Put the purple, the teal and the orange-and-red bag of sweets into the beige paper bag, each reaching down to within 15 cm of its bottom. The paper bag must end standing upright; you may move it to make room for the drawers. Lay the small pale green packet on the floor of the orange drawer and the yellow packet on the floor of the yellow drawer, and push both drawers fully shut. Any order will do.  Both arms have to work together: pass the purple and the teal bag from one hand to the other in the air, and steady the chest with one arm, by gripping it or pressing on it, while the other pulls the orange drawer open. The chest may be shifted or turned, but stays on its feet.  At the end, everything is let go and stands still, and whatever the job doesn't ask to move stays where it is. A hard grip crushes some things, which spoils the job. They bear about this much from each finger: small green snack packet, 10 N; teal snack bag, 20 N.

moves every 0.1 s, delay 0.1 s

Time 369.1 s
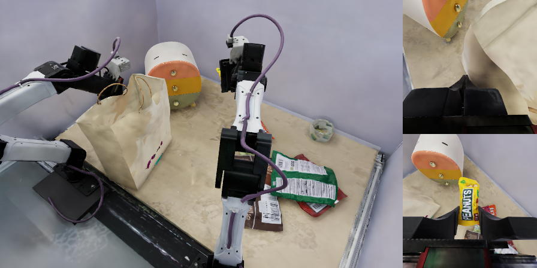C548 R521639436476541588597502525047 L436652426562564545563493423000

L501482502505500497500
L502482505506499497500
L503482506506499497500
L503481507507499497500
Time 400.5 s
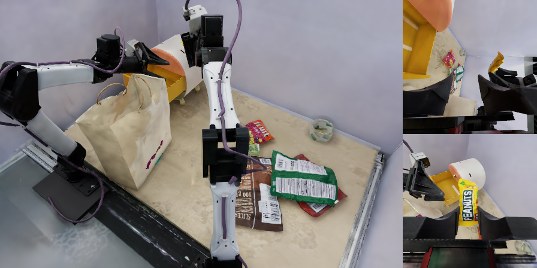C548 R492619448468528590592487537043 L472634453590519538525404490064

R499505501 L523427495522501486500
R499504500 L511437500519499486500
R500503500 L503442504517498487500
R500502500 L502444503516499487500
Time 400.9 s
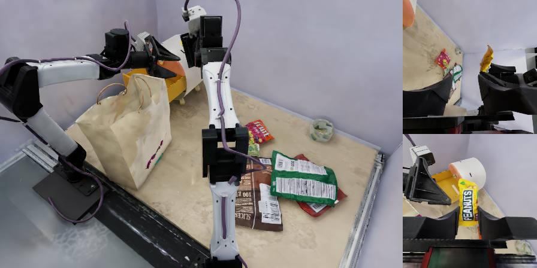C548 R492620448468529590592487537043 L477630452591517538524404485064

L502444502516500487500
L502444501516501486500
L502446500515501487500
L501456499513501489500
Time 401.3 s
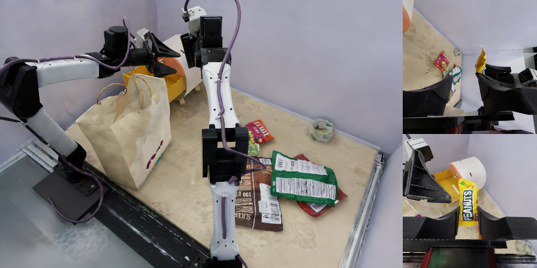C548 R492620448468529590592487537043 L478624452591511539521404480064

L500468498510500491500
L499477498507500493500
L499484498505500495500
L499490498503500497500
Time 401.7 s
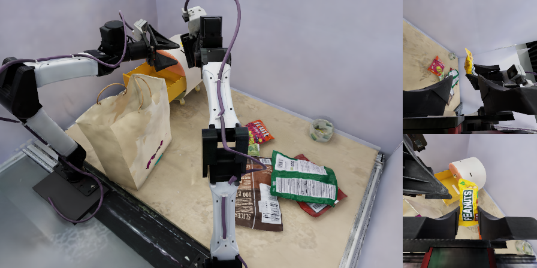C548 R492620448468529590592487537043 L478616452592502540514405472064

L500497499
hold
L500504500
L500505500
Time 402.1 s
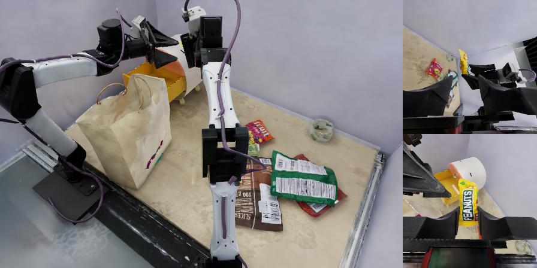C548 R492620448468529590592487537043 L477614452592500540513406470064

L500505500
L500505500
L500505500
L500504500
L500504500
L500505500
L505505501496499505500
L510506503493497510500
L515505505490496514500
L519503509490495517500
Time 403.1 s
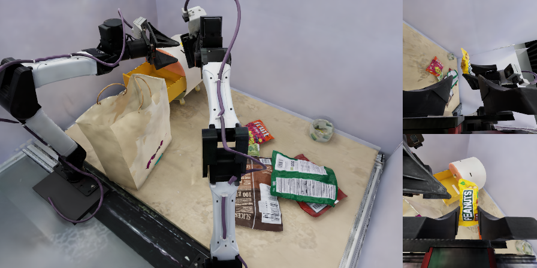C548 R492620448468529590592487537043 L479614452591505540517405475064

L522512514491494517500
L524523517491494517500
L524529518493496513500
L524526518496497510500
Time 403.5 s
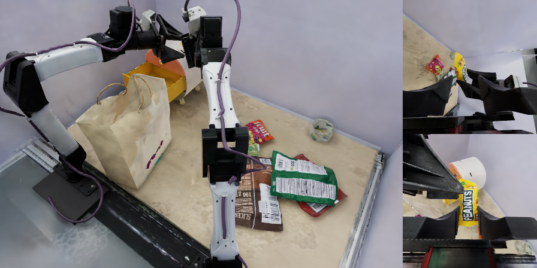C548 R492620448468529590592487537043 L487615455589519542528406483064

L516517514499498506500
L509507509501498504500
L504499505502499502500
L502496504503499501500
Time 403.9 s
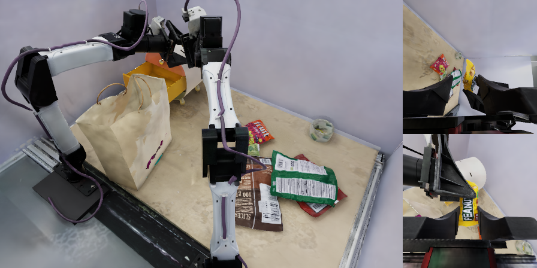C548 R492620448468529590592487537043 L490620458587524543533406487064

L503497503503500501492
L503498503503500501492
L503498502502500501484
L502500502502500501484
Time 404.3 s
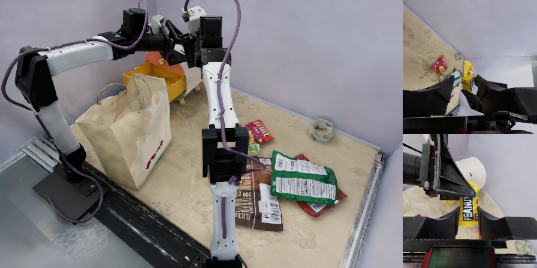C548 R492620448468529590592487537043 L491618458587523544532407485055

L501503502500500501484
L500504501500500501484
L500503501499500501484
L500501500500500501484
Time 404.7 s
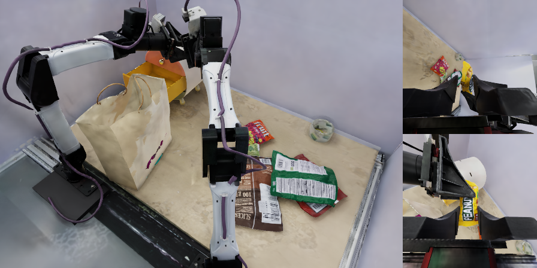C548 R492621448468530590592487537043 L491619458587524544533407484030

R500497500 L500502500500500501484
R500497500 L500501500500500500484
R500497500 L500501500499500500485
R500497500 L500501500500500500486
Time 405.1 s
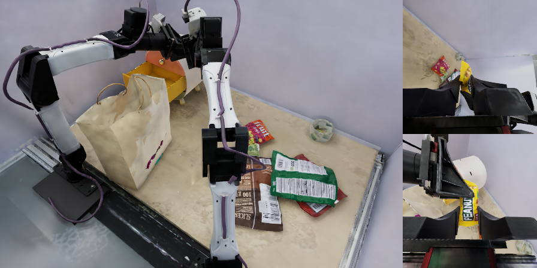C548 R492621448468530590592487537043 L491619458587524544534407484023

R500497500 L500500500500500500492
R500497500 L500500500500500500492
R500497500 L500501500499500500492
R500497500
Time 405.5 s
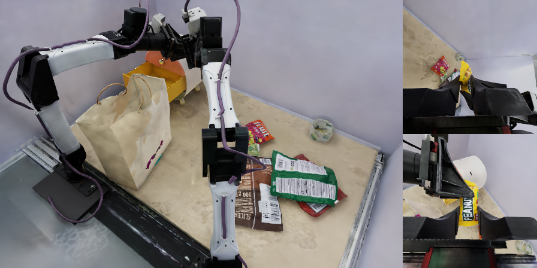C548 R492621448468530590592487537042 L491619458587524544534407484023

R500497500
R500497500
R500497500
R500497500
R500497500
R500497500
R500497500
R500497500
R500497500
R500497500
R500498500
R500498500501500500523
R500497500501500500523
R500497499500500500519
R500501497 L499495500
